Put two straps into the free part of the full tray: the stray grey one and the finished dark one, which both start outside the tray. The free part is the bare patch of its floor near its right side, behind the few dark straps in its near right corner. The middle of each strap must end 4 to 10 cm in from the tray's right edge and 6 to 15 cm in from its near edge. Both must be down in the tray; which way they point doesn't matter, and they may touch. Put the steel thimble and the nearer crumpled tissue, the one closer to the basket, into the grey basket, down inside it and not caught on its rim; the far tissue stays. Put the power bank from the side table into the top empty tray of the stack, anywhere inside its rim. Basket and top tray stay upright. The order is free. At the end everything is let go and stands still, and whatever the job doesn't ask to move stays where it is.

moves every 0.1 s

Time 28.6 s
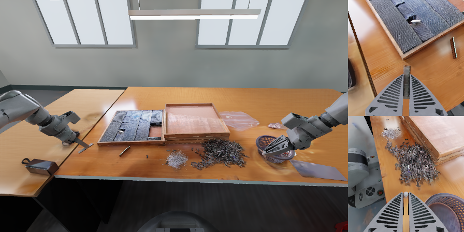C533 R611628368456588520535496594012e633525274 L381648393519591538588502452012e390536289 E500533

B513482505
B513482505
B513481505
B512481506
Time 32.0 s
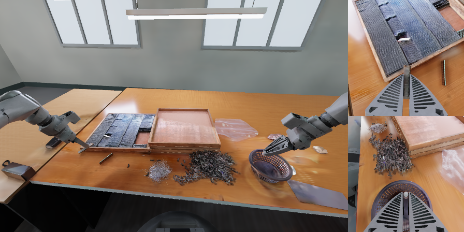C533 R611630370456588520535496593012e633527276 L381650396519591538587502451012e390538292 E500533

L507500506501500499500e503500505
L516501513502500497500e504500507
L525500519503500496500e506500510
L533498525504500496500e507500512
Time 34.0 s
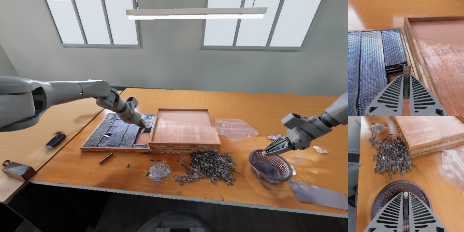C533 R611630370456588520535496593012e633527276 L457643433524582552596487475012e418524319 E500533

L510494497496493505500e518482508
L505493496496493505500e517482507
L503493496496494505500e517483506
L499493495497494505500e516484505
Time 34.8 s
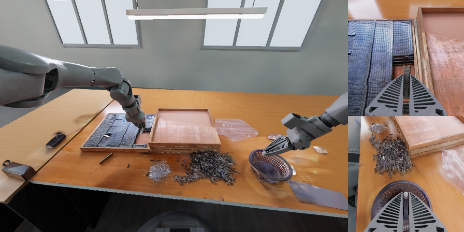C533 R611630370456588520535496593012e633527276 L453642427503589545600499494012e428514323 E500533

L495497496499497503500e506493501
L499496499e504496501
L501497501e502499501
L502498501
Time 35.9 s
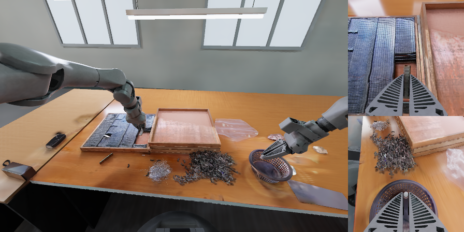C533 R609636369455587519532496595012e632529277 L453645427500590544600502496012e432515324 E500533

R494537496 L504531499
R496538497 L500531499
R498538498 L499532499
R499528498 L498525498
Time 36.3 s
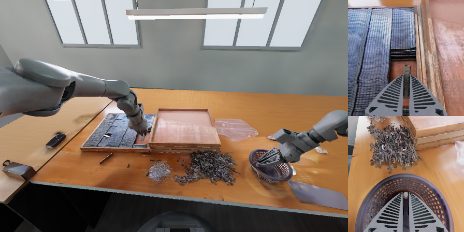C533 R608650368455587518531497595012e630535282 L454656427500590544600501496012e436521325 E500533

R499519497 L498519498
R498508501500499500514 L498510500500500501514
R499502503500500500513 L498506500500500501511
R499499503500500501509 L497503500500500500508
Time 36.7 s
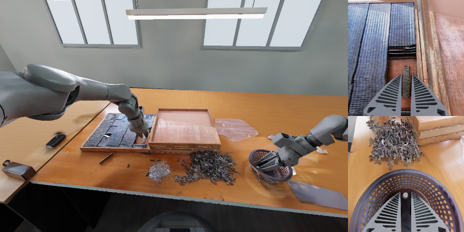C533 R608654368455588517531497595023e629537283 L455659427500590543600501496022e437524326 E500533

R499499502 L496502500
R499500502 L496502500
R498499502 L496502500
R498494502 L497498500
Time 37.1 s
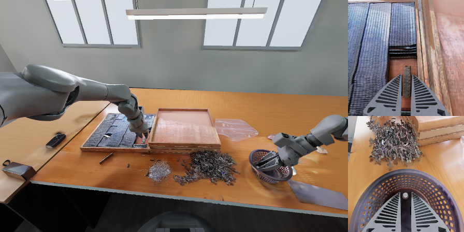C533 R608653368454587517531497595023e629537283 L454659427500590543600501496022e437523325 E500533

R499491501 L498493500
R502479501 L500480500
R503469499 L500471500
R503460503501500499540 L502465500500500500540
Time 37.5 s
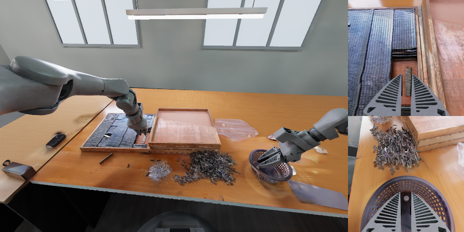C533 R607645367454587517531498595032e631533280 L453652427500590544600502496030e434519325 E500533

R503459503501500499540 L502464500500500500540
R502459503501501500540 L502464500500500499531
R502459503501501500527 L502464501500500499513
R502475503501500499517 L502478500499500500506
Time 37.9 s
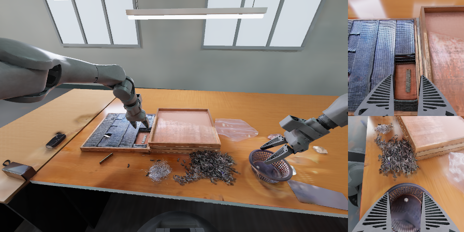C533 R607630368454587518531497595083e633527275 L453639427500590544600502497068e431511323 E500533

R502489504501500499506 L502491500
R503500499 L502498499
R504502498 L502499499
R504502498 L502499499
R503502498 L503499499
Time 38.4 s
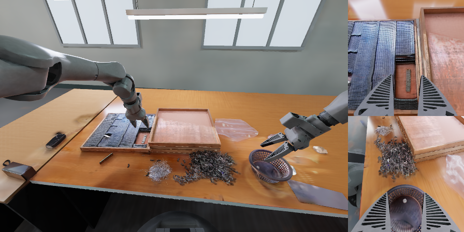C533 R607628368455587518531496595086e633526275 L453638427499590543600502496069e432510323 E500533

R503502498 L502499500
hold
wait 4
L488497503501497500500e494498498
L454490509504490501500e482494494
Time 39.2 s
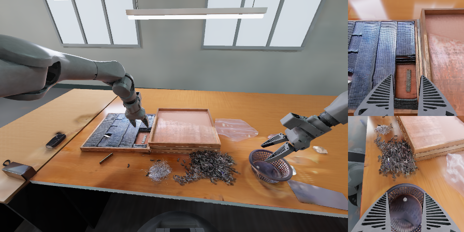C533 R608629368455587518531496595086e633526275 L450637427498590544600502500069e430510322 E500533

L406480515507481504500e468490487
L362471511509471505500e456487480
L332468494510463504500e447487471
L391479491507476502500e464491479
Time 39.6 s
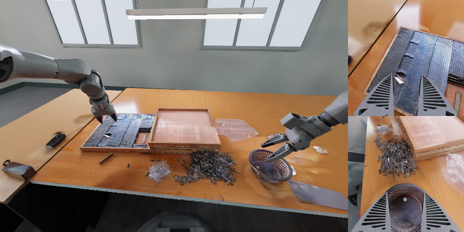C533 R608629368455587518531496595086e633526275 L397627429475584548593507537069e414506314 E500533

L387481474507473501500e462493473
L355488442506462501500e452496461
L390492453504472501500e465498470
L406501437503472498500e467501467
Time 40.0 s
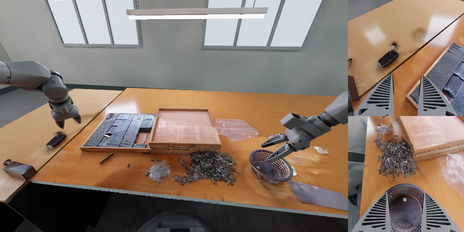C533 R608629368455587518531496595086e633527275 L351624411456581539571504571069e400504303 E500533

L396515405502463496500e462505456
L425512428501473497500e472506467
L449518430501476496500e477508469
L454529413499472494500e477511465
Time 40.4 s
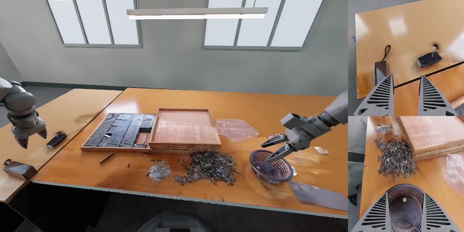C533 R608629368455587518531496595086e633527275 L322631378449584519537501593069e390507290 E500533

L461533410498473494500e479513465
L482522445500484496500e487509477
L495510477500493498500e495504489
L500501497
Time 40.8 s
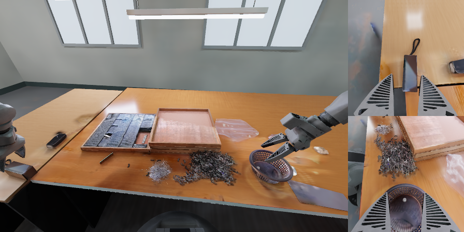C533 R608629368455587518531496595086e633527275 L315638358450586509519501598069e385510282 E500533

L500502498
L499503496
L499502497
L499502497
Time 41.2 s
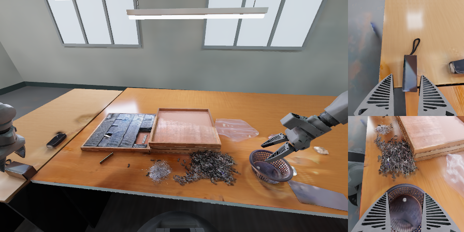C533 R608629368455587518531496595086e633527275 L314638358450586508518501598069e385510282 E500533

L500502498
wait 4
L494508505
L488517511501501500500
L486521511
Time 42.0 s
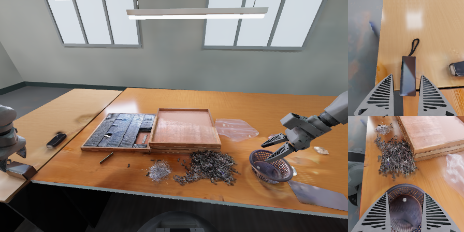C533 R608629368455587518531496595086e633527275 L312642360450586509518500598069e387512287 E500533

L490521505
L493518504
L496511503
L497509502
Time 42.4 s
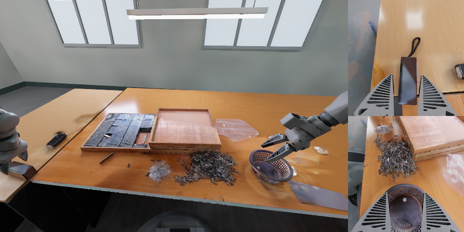C533 R608629368455587518531496595086e633527275 L309648361450586509518501598069e390517294 E500533

L498509503e499511501
L499509502e498511500
L495512491
L495508495
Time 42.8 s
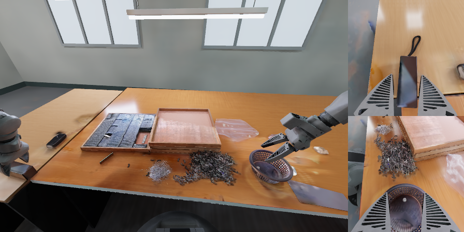C533 R608629368455587518531496595086e633527275 L308651361450586509518501598069e390520295 E500533

L498505502
L500505503
L500505503
L500504503e498508498
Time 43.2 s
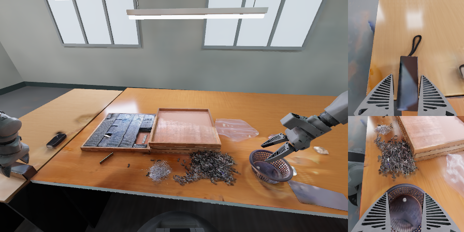C533 R608629368455587518531496595086e633527275 L308652363450586510519500598069e391522296 E500533

L501502503e497506496
L497505492
L498502496
hold
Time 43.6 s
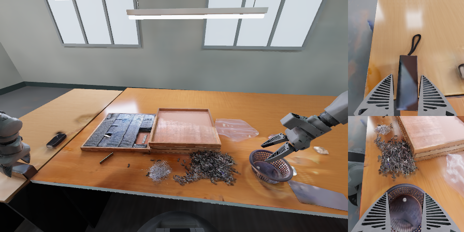C533 R608629368455587518531496595086e633527275 L308653362450586509518500598069e390523295 E500533

hold
L499500500500501500493
L499500500500501500493
L499500501500500500485
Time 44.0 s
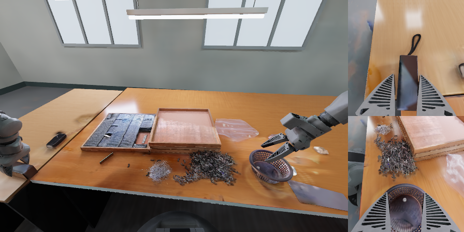C533 R608629368455587518531496595086e633527275 L308653362450586509519501598059e390523295 E500533

L499500501500500500485
L501500501500500500485
L502501500500500500485
L502501500500500500493
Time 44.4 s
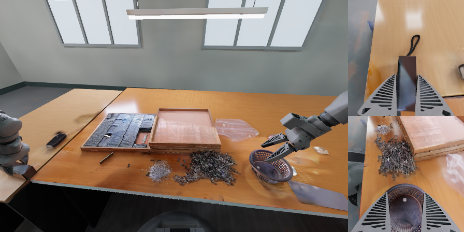C533 R608629368455587518531496595086e633527275 L307653362450586509519501598051e390523295 E500533

L501501500500500500493
L501496500500500500493
L501492500
L499483500
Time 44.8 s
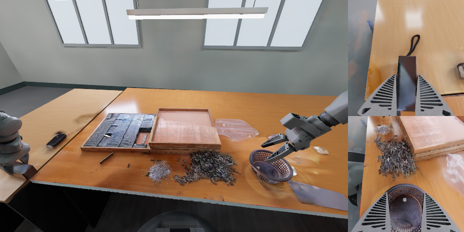C533 R608629368455587518531496595086e633527275 L308652362450586509519501598051e390521293 E500533

L498475500
L498471502
L498470502
L498481502
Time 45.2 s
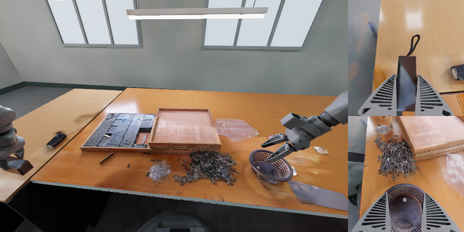C533 R608629368455587518531496595086e633527275 L308642362450586509519501598051e387517289 E500533

L498492501
L498498500
L498498499
L498498500
L498498500
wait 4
L504498511500503500490e502499504
L520492539502511501490e507496512
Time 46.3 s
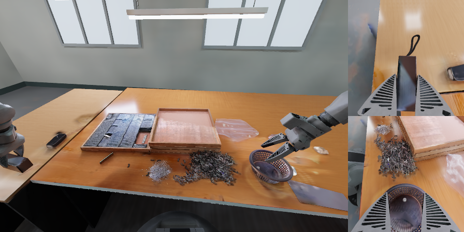C533 R608629368455587518531496595086e633527275 L309640366450586511522500597051e388515290 E500533

L546486576504523502490e514492521
L579477611506534503490e522488530
L616472629507542503490e530486537
L584483581504527501490e521490524
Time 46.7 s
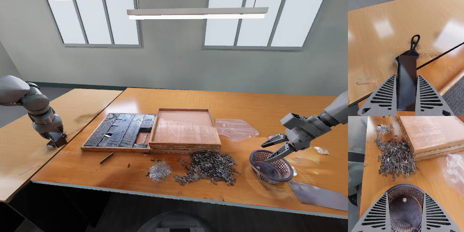C533 R608629368455587518531496595086e633527275 L340631407457582538562496579051e396511301 E500533

L605483577503531501490e526490526
L650481586503544503490e538487533
L623487562502533500490e530490524
L633490542500534501490e534490523
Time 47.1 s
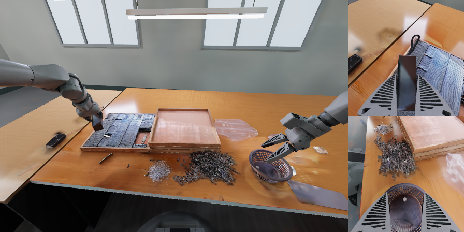C533 R608629368455587518531496595086e633527275 L387625434477579556590496542051e408507311 E500533

L669491533499544503490e546488527
L636494521498533499490e535491519
L626499500497531501490e537492516
L641506482495538504490e545492517
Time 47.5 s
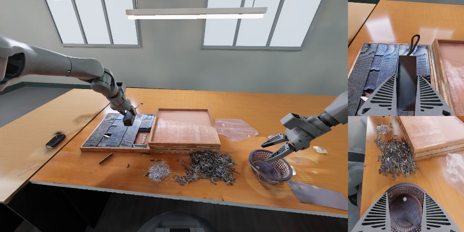C533 R608629368455587518531496595086e633527275 L443624439504581559600500494051e422504318 E500533

L613504482496528501490e533494511
L592505474496524502490e531495508
L591509464495527504490e534495507
L595509457494526502490e534495506
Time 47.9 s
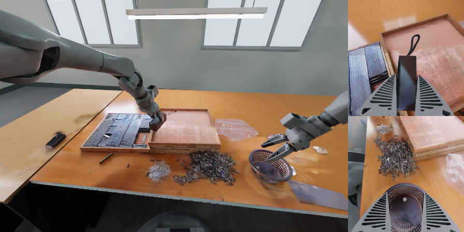C533 R608629368455587518531496595086e633527275 L484627427522585549590501457051e435502322 E500533

L555506471496516502490e521497503
L522502487498507501490e509499501
L507500496
L502501499
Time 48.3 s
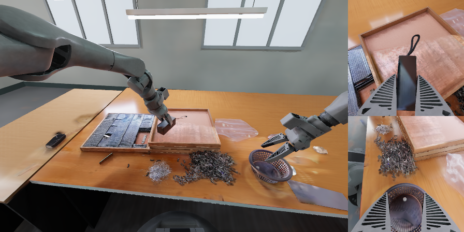C533 R608629368455587518531496595086e633527275 L494628422525586544586502448051e440501323 E500533

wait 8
L501507500
L502515500500499499490
L502520501
L500521501
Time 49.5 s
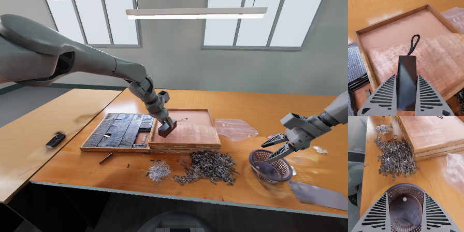C533 R608629368455587518531496595086e633527275 L495633421526586544586500449051e440504324 E500533

L498517501
L498514501
L498508503500500500515
L498504503500500500515
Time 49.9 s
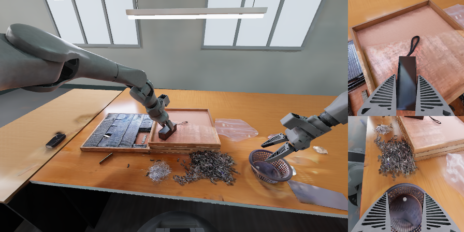C533 R608629368455587518531496595086e633527275 L495637422527586544586500449057e441507324 E500533

L498501501501500501512
L498502499
L498502500
L497500501
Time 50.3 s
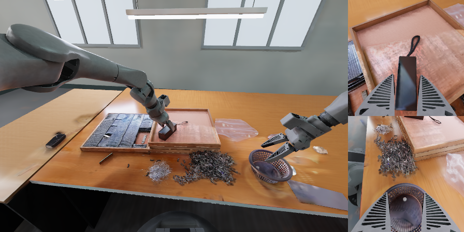C533 R608629368455587518531496595086e633527275 L495638422526586544586500449064e441507324 E500533

L498500501
L499496501
L499492500
L499484499
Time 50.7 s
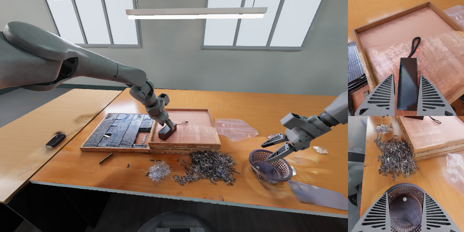C533 R608629368455587518531496595086e633527275 L494635422526586545586501449064e441506324 E500533

L499477498
L501473499
L501472500
L502483499
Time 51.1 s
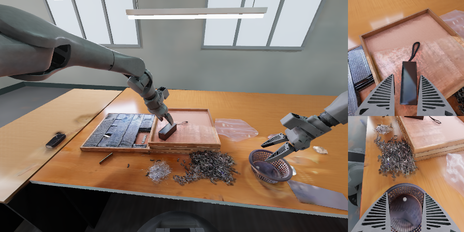C533 R608629368455587518531496595086e633527275 L494626423525586545586502449064e440501322 E500533

L502493498
L502500496
L502500497
L502500497
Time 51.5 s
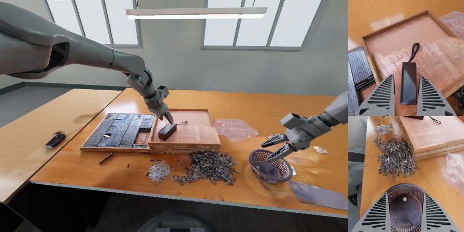C533 R608629368455587518531496595086e633527275 L494625423526586545586501449064e440500322 E500533

L502500497
L502500498
hold
hold
L491500501e497500500
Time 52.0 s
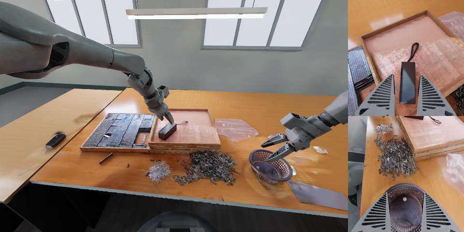C533 R608629368455587518531496595086e633527275 L494625422526586545586501449064e438500322 E500533

L466501504500499502500e486498497
L432502505501499505500e470496492
L403505499501498506500e456495486
L386508488500497506500e445494479
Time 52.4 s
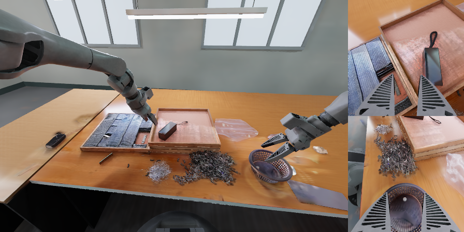C533 R608629368455587518531496595086e633527275 L465628421519587545586507450064e427499318 E500533

L382510476499498505500e439496471
L388516460498498503500e438500464
L401522446496498501500e440505459
L422525439495500499500e446509456
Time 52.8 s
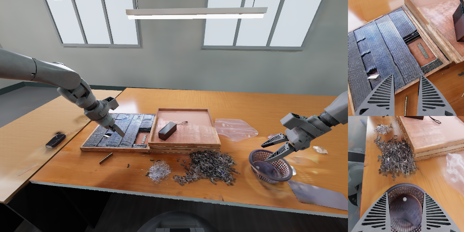C533 R608629368455587518531496595086e633527275 L422636403513590541586510450064e404499304 E500533

L442527437495500497500e454513457
L463526441495500496500e464514461
L481519455497501495500e474512469
L491512472498501497500e485508481
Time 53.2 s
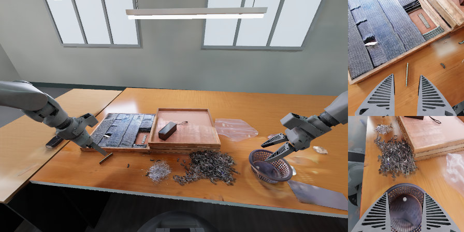C533 R608629368455587518531496595086e633527275 L408646381518592535586502449064e391504291 E500533

L498504491e494504492
hold
L500501498
L499502497
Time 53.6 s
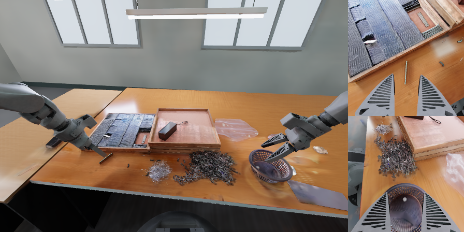C533 R608629368455587518531496595086e633527275 L408646380518592535586502449064e390504289 E500533

L499502498
hold
hold
R506502501500499498500e499500503
R522506501501494492500e498499506
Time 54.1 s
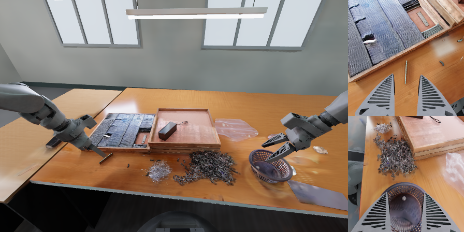C533 R610629368457589518529495595086e633526275 L408646380518592534586502449064e390505289 E500533

R542511501503487484500e497498511
R557513501503482478500e496497514
R567510501502478475500e495497517
R570507499500477474500e494498519
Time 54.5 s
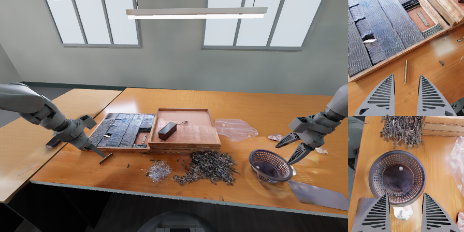C533 R634633368483598513501487599086e631525281 L408646380518592534586502449064e390505289 E500533

R568503495497477475500e493499518
R560499495496480478500e493500517
R547497495495484483500e494501514
R528498496496490490500e496501509
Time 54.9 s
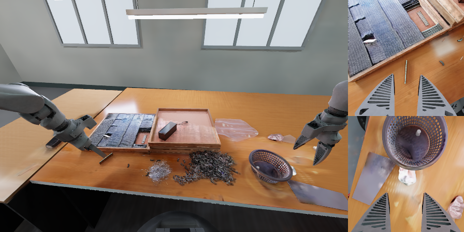C533 R656633366509599507474495596086e629525286 L408646380518592534586502449064e390505289 E500533

R510500497498495496500e498501505
R502502498
hold
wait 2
R494513499 L501507504500501499493
